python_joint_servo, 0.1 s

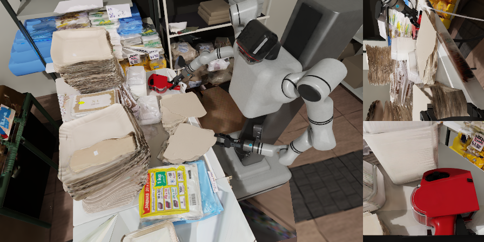R joints -27 117 -82 -86 -152 -30 173, 254 -479 28, 58 -29 -76, -45 -89 -1, 65. L joints 30 -118 139 41 12 65 85, 152 47 70, 73 -64 -24, -18 15 -97, 65. Camera 503 510 957, -19 -57 -80, -95 31 0
right.servo_j([-0.479, 2.040, -1.439, -1.502, -2.645, -0.522, 3.026])
right.gripper.move(0.065)
left.servo_j([0.527, -2.055, 2.422, 0.713, 0.216, 1.134, 1.486])
left.gripper.move(0.065)

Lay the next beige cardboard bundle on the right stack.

right.gripper.move(0.066)
left.servo_j([0.535, -2.064, 2.423, 0.668, 0.215, 1.170, 1.505])
left.gripper.move(0.066)
